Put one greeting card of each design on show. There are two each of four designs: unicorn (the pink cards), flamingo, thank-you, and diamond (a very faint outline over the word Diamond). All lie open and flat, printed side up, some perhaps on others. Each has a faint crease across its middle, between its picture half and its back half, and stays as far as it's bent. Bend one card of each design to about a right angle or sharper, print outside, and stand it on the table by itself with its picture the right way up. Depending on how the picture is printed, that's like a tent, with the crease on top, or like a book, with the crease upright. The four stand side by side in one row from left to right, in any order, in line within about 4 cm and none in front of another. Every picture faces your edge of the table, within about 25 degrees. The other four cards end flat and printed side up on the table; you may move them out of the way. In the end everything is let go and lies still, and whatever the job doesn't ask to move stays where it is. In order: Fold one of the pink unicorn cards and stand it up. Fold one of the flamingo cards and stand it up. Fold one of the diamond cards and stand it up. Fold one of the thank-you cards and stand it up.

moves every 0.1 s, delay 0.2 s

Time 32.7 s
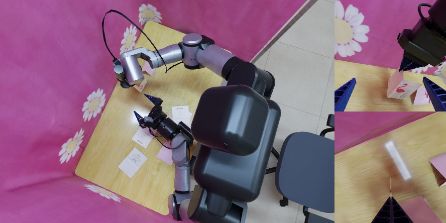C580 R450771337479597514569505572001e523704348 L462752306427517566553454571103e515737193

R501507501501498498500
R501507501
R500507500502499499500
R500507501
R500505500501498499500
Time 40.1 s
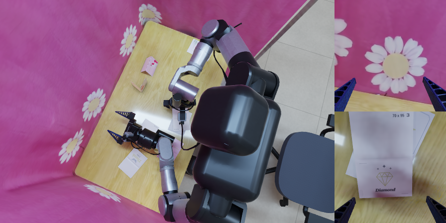C580 R513790305501599484400500497102e549703365 L427759284410497543542468585103e505734193

R504501496499499500500
R502500497
R500500498
hold
hold
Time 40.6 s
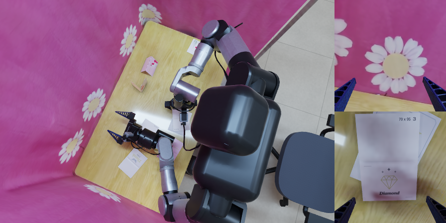C580 R515790304501599483400500495102e549704364 L427759284410497543542468585103e505734193

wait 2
R501502498 L500500500500500500460
R502504497 L500500500500500500460
R502505498 L500500500500500500460
R501505499 L500500500500500500460
R501505498499500501500 L500500500500500500460
R501505498 L500500500500500500460
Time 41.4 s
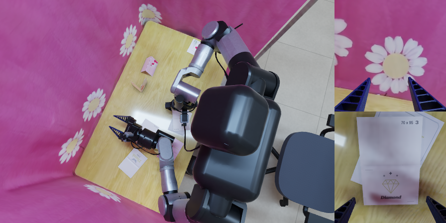C580 R516792303501599483400500495102e550705364 L427759284410497543542468585051e505734193

R502505501 L500500500500500500474
R500506501 L500500500500500500491
R500506500
R500506500
R500506500
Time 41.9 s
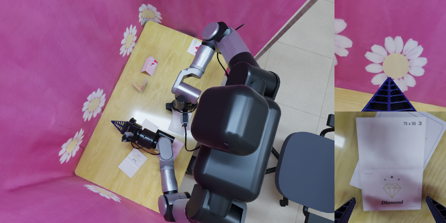C580 R516794302500598482400499495102e551706364 L427759284410497543542468585000e505734193

R500506500
R500504500
R500503501
R500503501
R500503501
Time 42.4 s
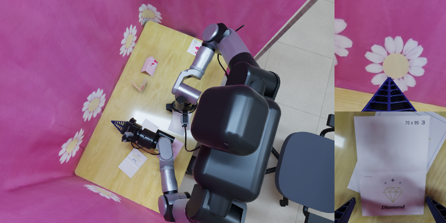C580 R516796302500598482400499495102e551707363 L427759284410497543542468585000e505734193

R499503500
R499503500
R500503501
R500503501
R500500500
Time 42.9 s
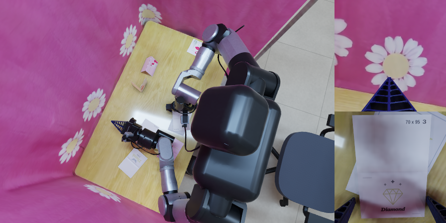C580 R516798302500598482400499495102e551707363 L427759284410497543542468585000e505734193

hold
R500499500
hold
R500501500500500500494
R500503501500500500494
R500503501500500500488
R499502501500500500488
R498494501500500500488
R498486501500500500490
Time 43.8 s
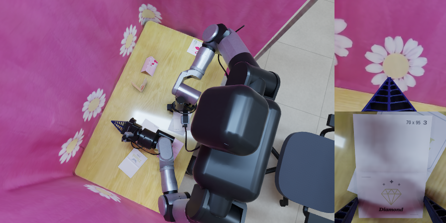C580 R517798301501598481400500494094e551707363 L427759284410497543542468585000e505734193

R497477502501500501494
R498472502501500501494
R498482501500500501494
R497494501500500501504
hold
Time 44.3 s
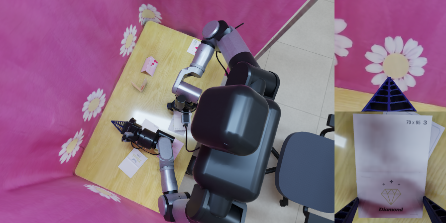C580 R517789301501598482400500494093e550704364 L427759284410497543542468585000e505734193

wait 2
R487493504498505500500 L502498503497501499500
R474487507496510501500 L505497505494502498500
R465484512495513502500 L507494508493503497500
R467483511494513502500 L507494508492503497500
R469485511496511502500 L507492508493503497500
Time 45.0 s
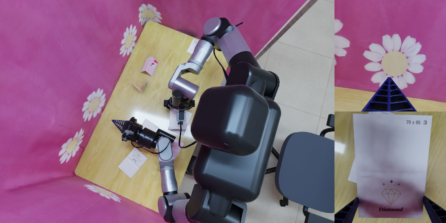C580 R511785303499597477400500503092e550701366 L428758286410502545542473586000e504734192

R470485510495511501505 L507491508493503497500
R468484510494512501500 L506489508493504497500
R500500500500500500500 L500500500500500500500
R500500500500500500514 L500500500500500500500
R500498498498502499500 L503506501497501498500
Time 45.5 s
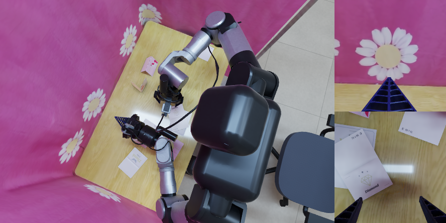C580 R497778307492595470402499521083e549696368 L431755289413512548546482587000e502733191

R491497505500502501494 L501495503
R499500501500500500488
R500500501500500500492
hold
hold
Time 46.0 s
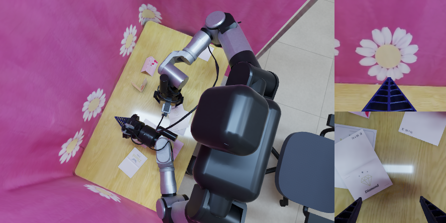C580 R497778307493595469402500522084e549696368 L432756289414513548546482587000e503733191

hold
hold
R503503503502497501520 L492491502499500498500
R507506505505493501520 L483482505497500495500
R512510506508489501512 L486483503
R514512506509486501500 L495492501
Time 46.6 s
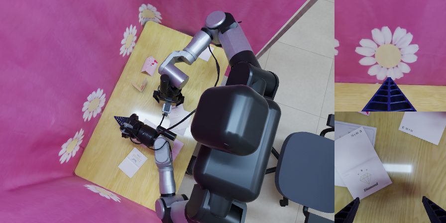C580 R498778308492595471402498519096e549696368 L430755290414517548545482587000e501732191

R515512501510485500500
R514513498510486500500
R512512492509486500500
R511511492508488499500
R508508492506491499500
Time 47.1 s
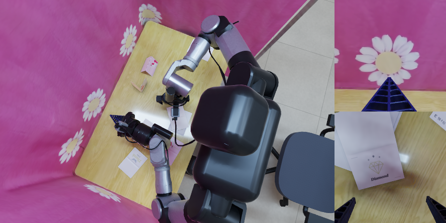C580 R504785309496599486400495495102e546699366 L427751290414518548545482587000e498731192

R506506493505493499500
R504505493504494499500
R503505494503496499500
R502504497503497500500
R502504497503497500500
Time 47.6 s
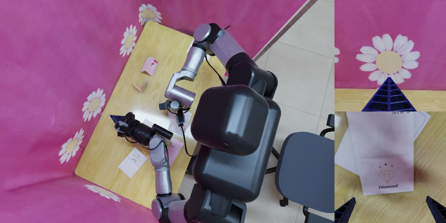C580 R507788305499600495402498480102e540704360 L427752290414518548545482588000e498731192

R502503497503497499500
R502503496503497499500
R502503497502497500500
R501502499
hold
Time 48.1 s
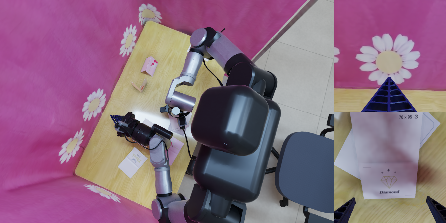C580 R508790303500600499403500475102e537706357 L427752290414518548545482588000e498731192

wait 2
R501503500
R501505500
R502506500
R501506500
R501506499501500500500
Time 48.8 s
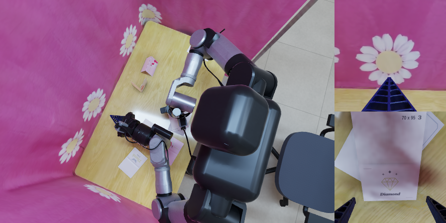C580 R509791303500600500403500474102e537707357 L427752290414518548545482588000e498731192

R501506499
R502506500
R502506501
R501506500
R501507500
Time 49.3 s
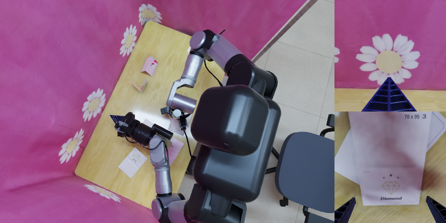C580 R509794303500600501403500474102e537708356 L427752290414518548545482588000e498731192

R500507500
R501506499
R501504499
R501503499
R500503500
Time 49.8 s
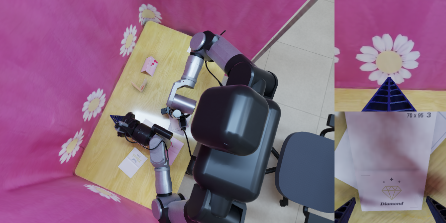C580 R509797303500600501403500474102e538709355 L427752290414518548545482588000e498731192

R500503500
R500503500
R500503499
R501503500
R500500500
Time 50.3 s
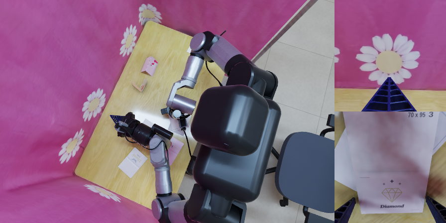C580 R509798303500600501403500474102e538710355 L427752290414518548545482588000e498731192

hold
R500499500
R500498500
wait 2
R500501501500500500494
R500502501500500500494
R500502501500500500488
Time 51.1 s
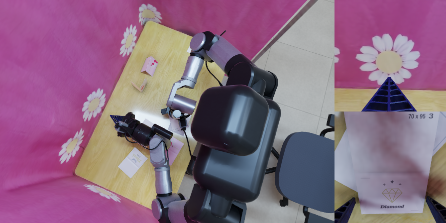C580 R509798303500600500404500474102e538710355 L427752290414518548545482588000e498731192

R500502501500500500488
R500494500500500500489
R500486500500500500490
R499477500500500500494
R499473500500500501494
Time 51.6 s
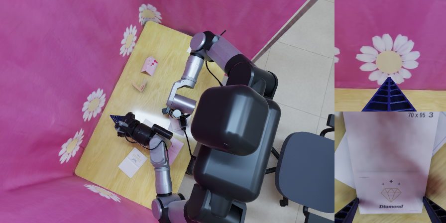C580 R510796303500600500404500474093e538709356 L427752290414518548545482588000e498731192

R498483500500500501494
R499494499500500500504
hold
hold
hold
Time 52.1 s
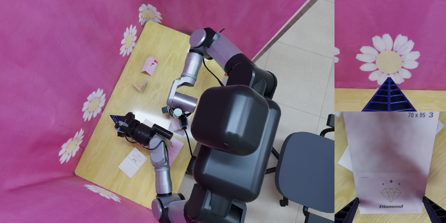C580 R509789303500600501404500474093e537706357 L427752290414518548545482588000e498731192

hold
R492495502499506502500 L500495502503500498500
R485490504497511503500 L501490503505501495500
R479485506496515504500 L500482505507501493500
R476483505495517505500 L499478506508501492500
R474482505494517506500 L500476506509501491500
R474482506494518505500 L500477505508500491500
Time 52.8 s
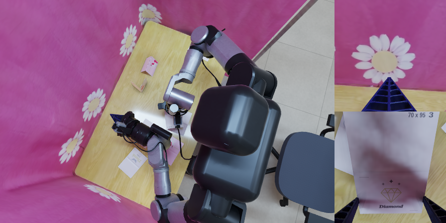C580 R503784305495600497401495491093e538704359 L428749292417522550544472585000e497730191

R474481506493518504500 L500477505508500491500
R473481506493518505500 L501478505508501491500
R474482507493518505500 L502479504508500491500
R475482506492517504500 L503479505508500490500e498500506
R474482507492517503500 L504479505508500490500e498500507
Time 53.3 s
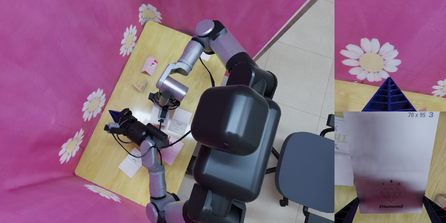C580 R490774307484598488404487524093e540700362 L429739294422530555538452579000e493727191

R473482507492517503500 L504480503508499490500
R473482507491517503500 L506482504507499490500
R474481508491517503500 L508482504508499490500
R474482508491518502500 L509482503508499489500
R474482507490517502500 L510484502507499489500
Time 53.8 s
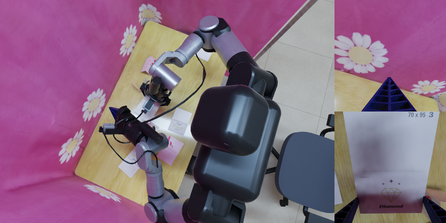C580 R476765310474595480417489554093e541698364 L432731296428537559526436572000e491727194

R473481506490516502500 L512484502507499490500
R474481507490517502500 L514486502507499489500
R473481506489516501500 L514486502507499489500
R473482506488516501500 L514486501506498489500
R473481507488516501500e495505495 L512490504506498489500
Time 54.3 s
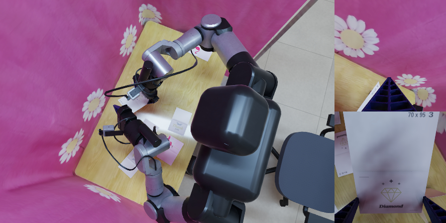C580 R464756314465589473438499578093e540697365 L438725297436544563510424564000e490727197

R474481507489515500500e494505495 L509492509506498489500
R478485506490513499500 L496503516504499493500
R481486505491511500500 L484511523502499497500
R489492503495507500500 L487512516
R495497501 L491509513e492494503
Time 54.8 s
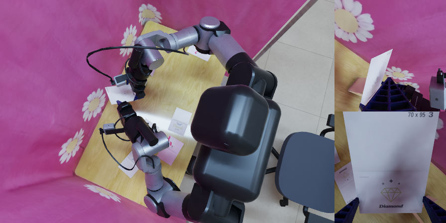C580 R451747316457583466460516590093e538698363 L441723302442548565495418557000e490727203

L489509514e490492501
L485512504
R500501500500500501500 L484513495
L484518489
R500501500499500501500 L487520490
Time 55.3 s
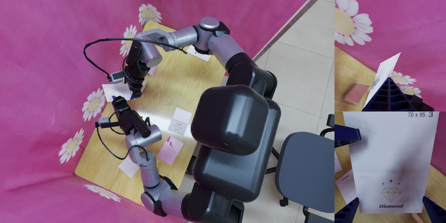C580 R449745317455582465464519591093e537698362 L434729307442549565495418557000e488725205

L492521492
R500500500499500502500 L495520493
L500521495
R500501500 L503523496
R499500500500501502500 L507522498
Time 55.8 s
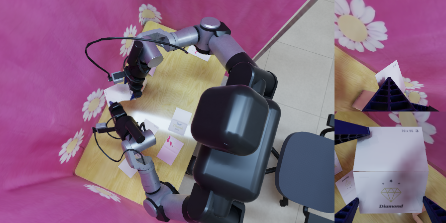C580 R449746317454581464463519591093e538699363 L430738303441549565494418556000e490727199

L510521499
R500501499 L516519503
R499501500499500502500 L519518504
L515511504
L509505503
